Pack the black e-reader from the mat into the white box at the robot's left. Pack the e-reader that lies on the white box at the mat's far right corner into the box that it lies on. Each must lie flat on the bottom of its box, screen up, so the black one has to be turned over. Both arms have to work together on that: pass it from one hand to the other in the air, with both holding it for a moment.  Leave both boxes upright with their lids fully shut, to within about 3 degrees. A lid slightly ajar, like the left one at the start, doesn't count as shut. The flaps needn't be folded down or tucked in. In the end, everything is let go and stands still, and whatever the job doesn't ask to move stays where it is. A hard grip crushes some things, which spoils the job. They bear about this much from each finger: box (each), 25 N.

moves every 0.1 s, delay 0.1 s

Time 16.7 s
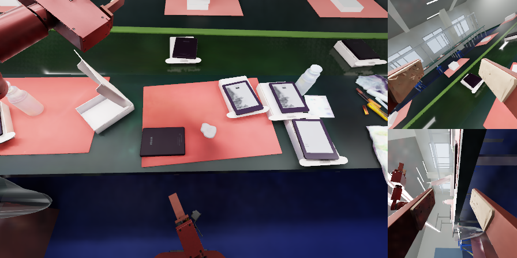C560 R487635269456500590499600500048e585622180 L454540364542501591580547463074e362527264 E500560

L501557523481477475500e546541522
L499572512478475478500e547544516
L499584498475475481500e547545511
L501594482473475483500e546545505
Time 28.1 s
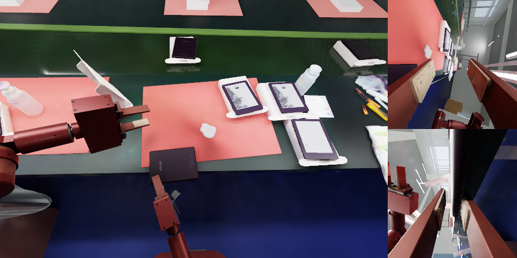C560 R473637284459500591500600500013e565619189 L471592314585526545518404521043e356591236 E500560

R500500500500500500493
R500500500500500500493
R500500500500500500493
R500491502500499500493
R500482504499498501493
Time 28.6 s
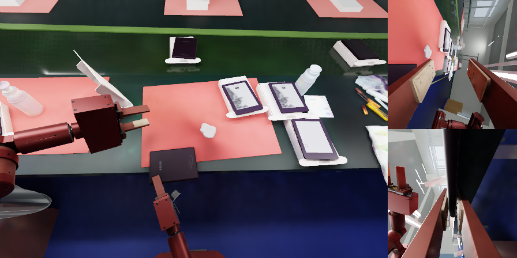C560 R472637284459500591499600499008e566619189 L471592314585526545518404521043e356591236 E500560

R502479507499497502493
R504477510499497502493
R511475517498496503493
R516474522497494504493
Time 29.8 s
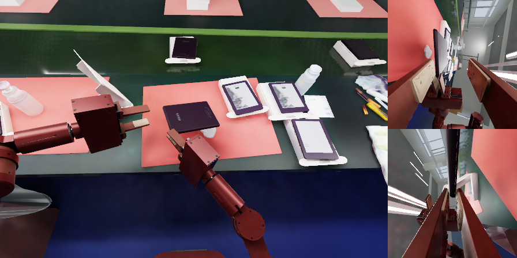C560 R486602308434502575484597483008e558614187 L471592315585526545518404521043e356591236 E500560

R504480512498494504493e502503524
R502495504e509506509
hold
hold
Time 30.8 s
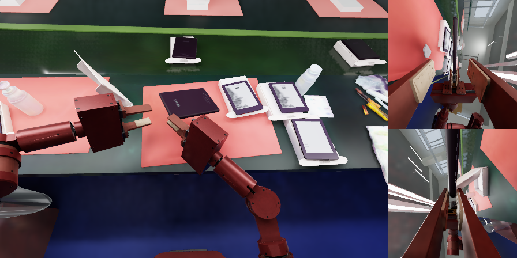C560 R486593311428500570481596479008e555613194 L472592315586526545518404521043e357592238 E500560

R495495496501499499493 L506495503
R495494496 L505495503
R495494496501499500493e510505507 L505495502
R495494496e515508510 L505496502
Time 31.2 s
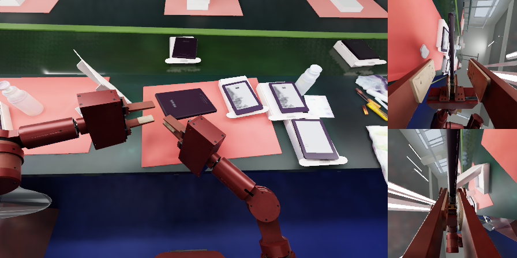C560 R484591309428500569481596479008e558615196 L474590316586526545518404521043e359592240 E500560

R497495497501499499493 L504496502
R497496497 L504496502
R497496498 L504497502500499500495
R497496498e511505509 L503497502500499500495
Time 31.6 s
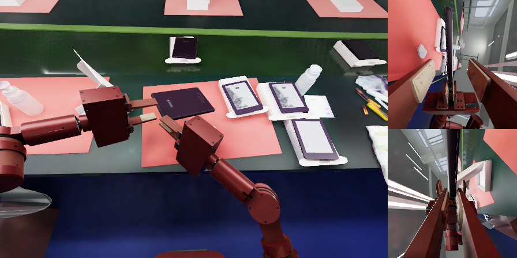C560 R482589308427500568482596480008e562617198 L476588317585526545518404521041e361592241 E500560

R497496498500499500493e516507512 L503497501
R498497498 L503498501
R498497498 L502498501
R498498499 L502498501
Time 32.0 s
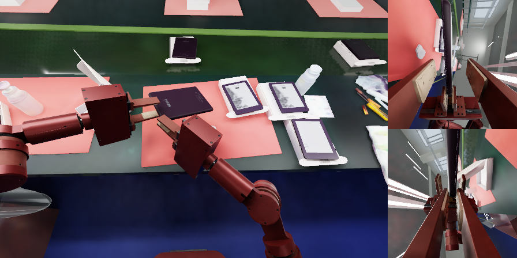C560 R481587307426500568482596480008e565618201 L477587318585526545518404522039e363592242 E500560

R498498499e509504508 L502498501
R498498499501499500493e512504509 L501499501500500500462
R499498499 L500500500500500500462
R499498499 L500500500500500500489
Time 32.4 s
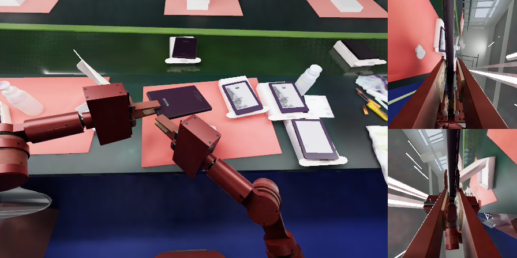C560 R480586307426499567482596481008e566619203 L478587318585527545519404521010e363592243 E500560

R499499499 L500500500500500500493
R499499499e506502506 L500500500500500500493
R498499498e508503507 L500500500500500500493
R498498498
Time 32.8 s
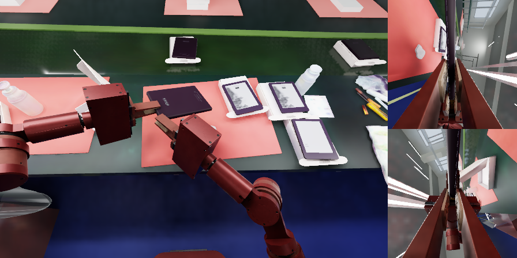C560 R480586307426500568481596480008e567619204 L478587318585527545519404521008e363592243 E500560

R498498498
R498498498
R497498498 Le503504499
R497498498500498500493e505501506 Le503504498
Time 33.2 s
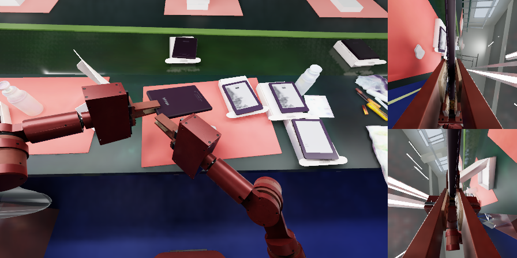C560 R480585307427500568482596481008e568619205 L478586318585526545519404521008e363592243 E500560

R497499497e506502507
R497499497
R498500498
R498500498
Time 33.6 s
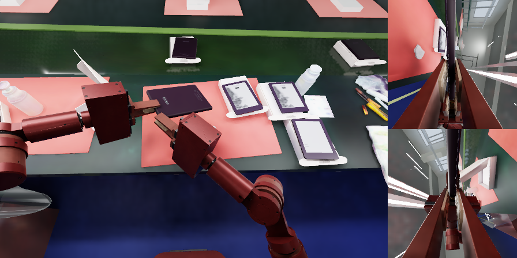C560 R480585307426500567482596481008e569620206 L478586318585526545519404521008e364593243 E500560

R498500498
R498500498
R498500497
R497500497
R498500498
R498499498
R498499498
R498500498
R497500498500500500530
R498500498500500500530
R500500499500500500511
hold
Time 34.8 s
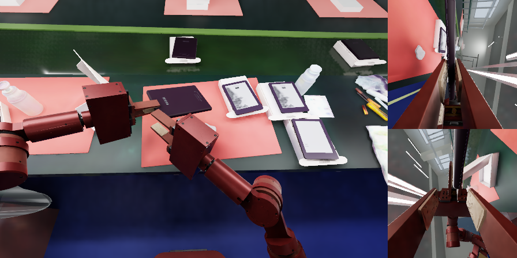C560 R479583305425499566482597481038e568619206 L478587318585527546519404521008e364593243 E500560

hold
hold
R504500496500500500522 L498499499
R509500492500500500522 L495498498
R510500491 L494498497
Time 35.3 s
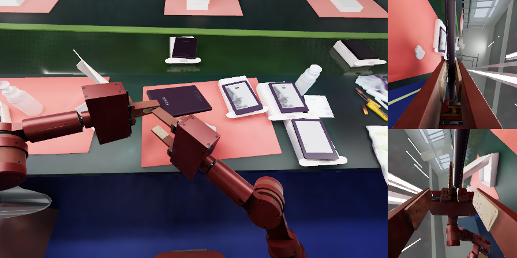C560 R480583304425499566482597482057e569620205 L477586318585527546519404521008e364593243 E500560

R510500491 L494498497
R510501490 L494499497
R510501490e513504495 L494499497
R510501491e514504496 L494499498
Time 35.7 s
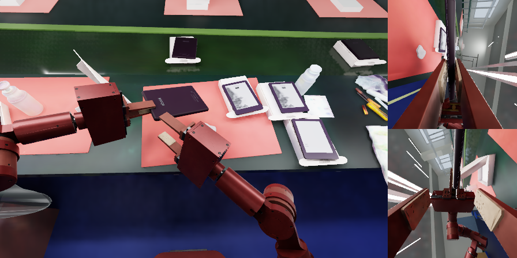C560 R484583300425499566482597481060e572621201 L475586317585527546519404521008e361592241 E500560

R508503495 L491500498505501503493
R506505499500501498500 L488503497510502506493
R505505501 L488504497510501506493
R504504501500501498500 L488503497510501506493
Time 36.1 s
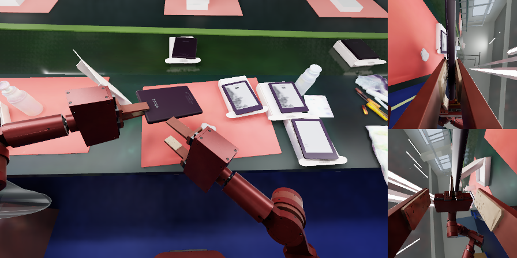C560 R487585298426500567483597481060e576622200 L471586315584527547525404512008e357590239 E500560

R505504500 L487504497511502507493
R505504500500501498500 L487504498510502506493
R505505500499502498500 L487503498510501506493e491500490
R505505500 L487503498511501506493e492501489
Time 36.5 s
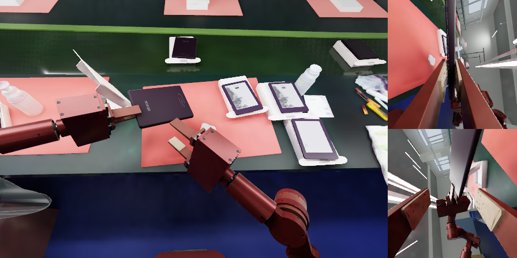C560 R490586299427502568486597481060e577622199 L465587314583528549535406496008e352588235 E500560

R505504501500501499500e507502502 L488504497510502506493
R505504501500501498506e507502502 L487504497510502506493
R505505500500501498506 L487504497510501506493
R504504500500501498500 L487504498510501506493
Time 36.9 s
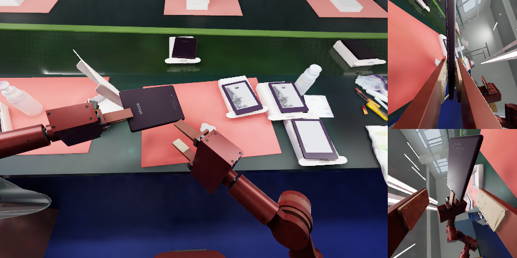C560 R492589299428504569487597481065e578622198 L460589313581528551543412480008e348587231 E500560

R505505500 L488503497510502507493
R505505501500501498500 L487503497510501507493
R505505501 L487504498510501506493e492499488
R505504500500502498500 L487504497511502506493
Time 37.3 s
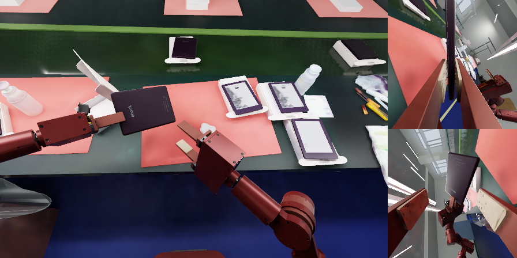C560 R494590299429506570490598481065e580623197 L455590311579529554552422466008e343585227 E500560

R505504500 L487504497511502506493
R504504500500501499500 L488504498510501506493
R505504500500501498500 L487504498510501506493
R505505501 L487504497511502506493
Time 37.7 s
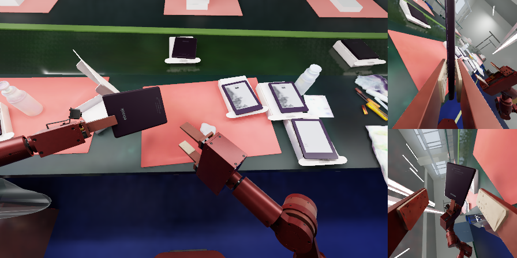C560 R496592299431508572492598481065e580623196 L449592310578527556558434452008e340583222 E500560

R505505501499501498500 L488503497510502506493
R505504500499502498505 L487503497510501506493
R505504500500502499505 L486504497511501507493
R505504500500501499500e505501500 L488504497510501506493
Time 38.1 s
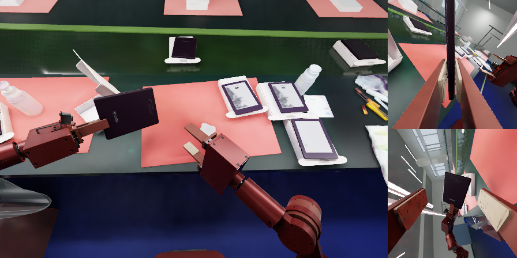C560 R498594300432510573494598481069e580623195 L444593308577526559562449441008e336580217 E500560

R505505501500501498500e505501500 L488503498510502506493
R505505501 L487504497510502507493
R504504500500501498500 L487504498510501506493
R505504500 L488503499510502506493
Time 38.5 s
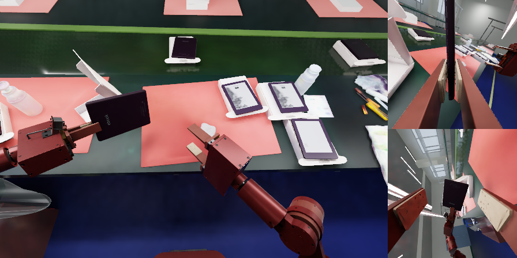C560 R500596300434511574496598481070e582623194 L439594307576524561565465432008e333576213 E500560

R505505500500501498500 L487504499510502507493
R505504501 L487504499510501507493
R505504501499501499500 L487504500510502507493
R505505500499502498500 L487505501510502507493
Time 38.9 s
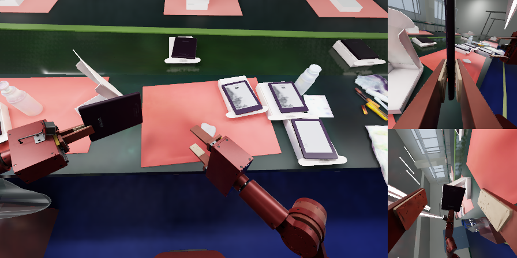C560 R502598300435513575498598481070e582623193 L434596306575523562566483427008e330573209 E500560

R505504500 L487503502510502507493
R505504501500501498500 L488504501509502507493
R505505501 L487504502510502507493
R505505500500501499500 L487505502510502507493
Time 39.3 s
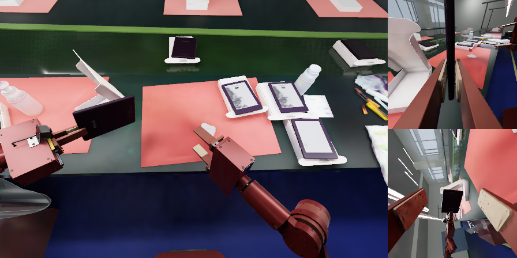C560 R504600301437515576500598480070e582623192 L428598306575522563564502423008e328570207 E500560

R505504500500501498500e497499494 L487505503509502507493
R504504500 L488505503509502508493
R504504500499501499500 L487505504509502508493
R503503500 L492503503505501504493
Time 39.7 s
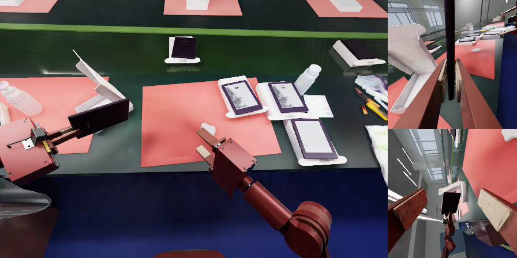C560 R506601301438517577502598480070e583623190 L423600307574522564560520423008e327568205 E500560

R503503500500501499500 L493503503506501504493
R504504501500501498500 L489504503508502507493
R505504501 L487506504508502508493
R503502500 L492502503506502505493
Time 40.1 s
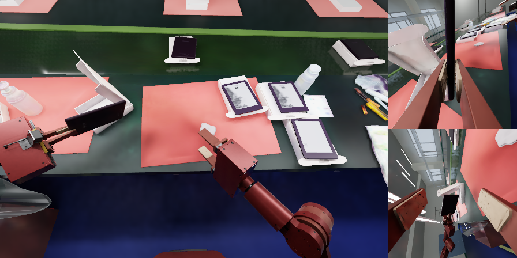C560 R508603301439518577504598480070e583622189 L419602308574523564556533424008e327566205 E500560

R503503500500501499505 L493503502506502504493
R504504500499501498505 L489504503508502506493e500503496
R505504500 L488505504508502507493
R503503501500501499500 L493504502506501505493
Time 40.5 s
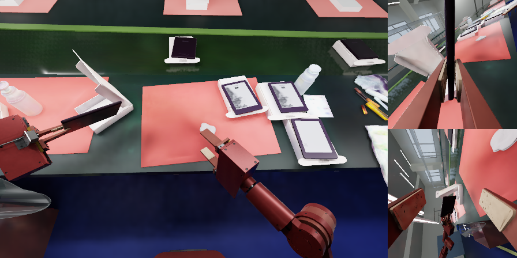C560 R509604301440520578505598479074e583622189 L414603310573522564550547427008e326566204 E500560

R503503500e495498495 L492503502506501505493
R504504500500501499500 L489505503508502507493
R505504501499501498500 L487505505509502507493
R503502500 L492503503505501504493
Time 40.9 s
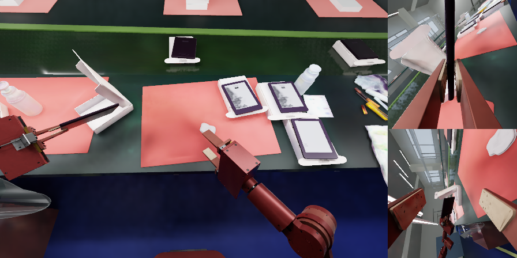C560 R511606301442521579507597479074e582622187 L410605311573522565543559432008e327567203 E500560

R503502500 L492504502505501505493
R504504501500501499500 L489505503508502507493
R505505500500502498500 L488505504508502507493
R503503500 L493503503505501504493
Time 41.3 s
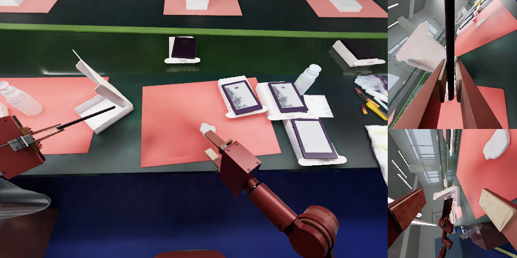C560 R513607301443523579508597478074e582622187 L406607312572522565535569437008e327567203 E500560

R503503500 L493503502506501505493
R504503500499501499500 L489505503508502507493
R505504501499501498500 L487506504508502507493
R503503500 L492503503505501504493
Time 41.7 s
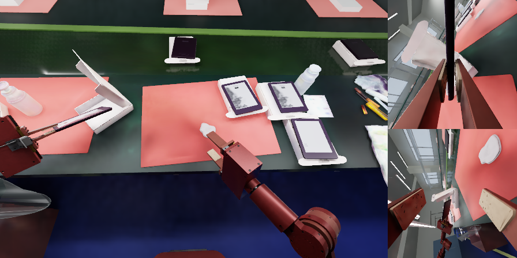C560 R514609302445524580510597477074e583622186 L401609313572522566527579444008e327567202 E500560

R503503500 L493503502506502504493
R504503501500501499500 L490504503508502507493
R504504500500501498500e495498496 L489504504507501507493
R503503500 L492503503506501505493
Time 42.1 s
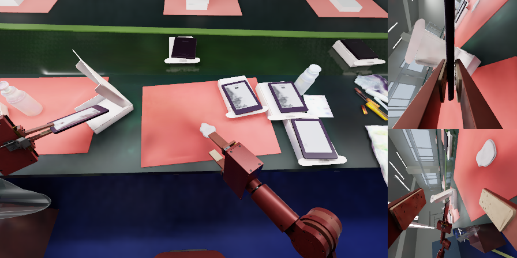C560 R516610302446525580511597477074e583622185 L397610314572522566518586452008e327568202 E500560

R503502500499501499500 L493503503505501504493
R503503500 L493503503505502504493
R502503500 L493503503505502504493
R502502500500501499500 L494503503505501504493
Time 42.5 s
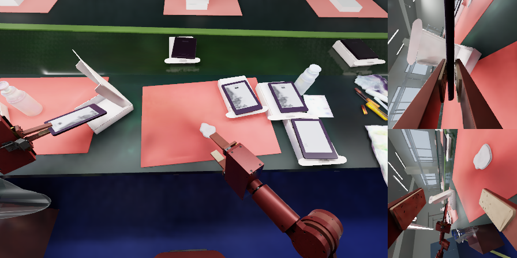C560 R517611302447526581512596477074e582621184 L394612315572522566510590458008e327569203 E500560

R502502500 L495502503505501504493
R502502500 L496503502503501503493
R502501501 L496502503503500502493
R502501501 L497502504503500502493
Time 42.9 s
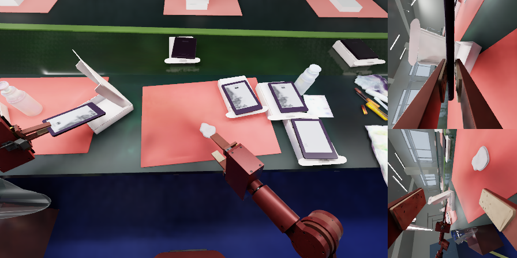C560 R518612302448527581513596476074e582621183 L392613316572522566505593464008e328570203 E500560

R502501500500500499500 L498502504502501502493
R501502500 L498501503502501502493
R501501500 L499501503502500502493
R501501500 L499501503
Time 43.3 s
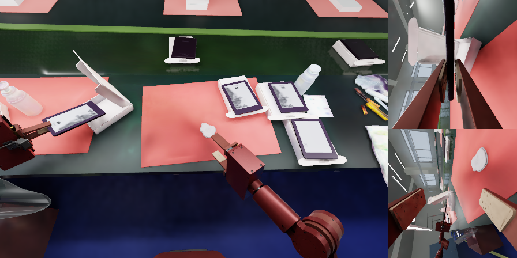C560 R518612302448527581513596476074e582621183 L391614318571522566501594467008e328571204 E500560

L498501502502500501493
R501500500e495499497 L498501502
R501501500500501499500e495498497 L499501502501500501493
L499501502501500502493
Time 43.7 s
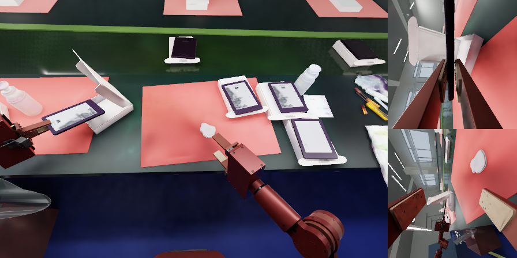C560 R519613302449528581514596476074e582621183 L391614319571522567500595470008e329572205 E500560

R501500500 L499501502501500501493
L498501502502501501493
R501501500 L499500502
R501501500 L499501502501500501493
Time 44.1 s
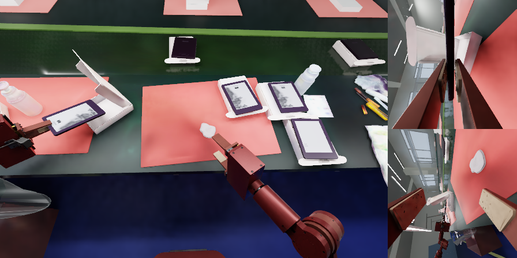C560 R519613302449528581514596476074e582621183 L390615319571522567497596471008e329572205 E500560

R501501500 L499501502
R501501500 L499501502501500501493
R501501500 L499501502502500502493
L499500501
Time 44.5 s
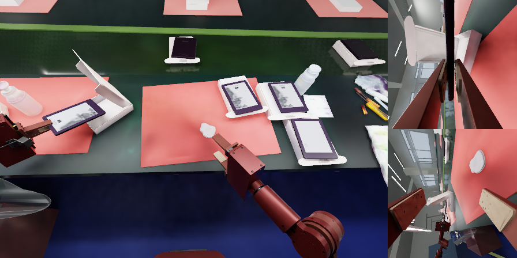C560 R519613302449528581514596476074e582621183 L390616320571522567496596473008e329572206 E500560

hold
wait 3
L501497503496500502493
L503494505491500505493
L504495506493500505493
